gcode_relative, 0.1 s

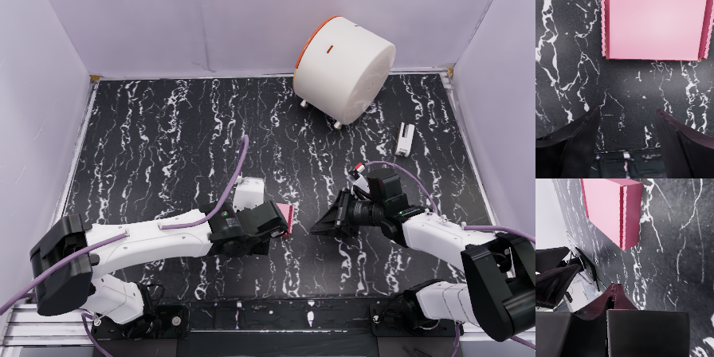R 200 -94 75, 27 79 -55, -7 -56 -83, 0. L 165 73 95, 58 -5 -82, -12 -99 -2, 60. Camera -183 21 946, 51 0 -86, -1 -100 0

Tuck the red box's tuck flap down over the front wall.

M2
